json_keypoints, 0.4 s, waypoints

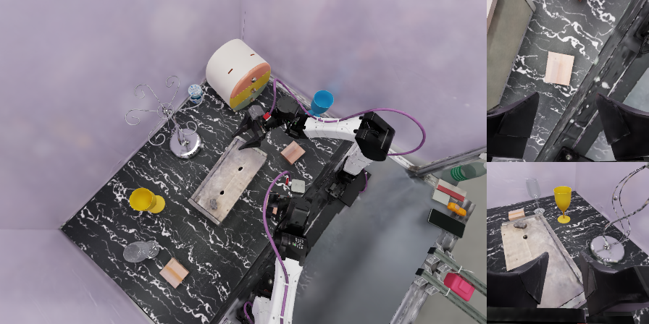R 410 -83 240, 42 91 0, 91 -42 -1, 49. L 139 -10 173, 31 -55 -77, -87 -50 0, 88. Camera 207 161 1056, 16 -23 -96, -79 -62 1
{"right": {"points": [359.4, -191.8, 240.5, 379.1, -68.5, 240.4, 441.5, -97.7, 240.0]}, "left": {"points": [101.2, 56.3, 266.2, 91.9, -36.8, 173.7, 185.3, 16.7, 173.2]}}

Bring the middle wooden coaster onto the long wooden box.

{"right": {"points": [359.5, -191.9, 240.7, 378.9, -68.5, 240.6, 442.0, -98.0, 240.3]}, "left": {"points": [122.8, 52.9, 200.9, 103.2, -39.2, 108.9, 203.0, 3.1, 109.1]}}
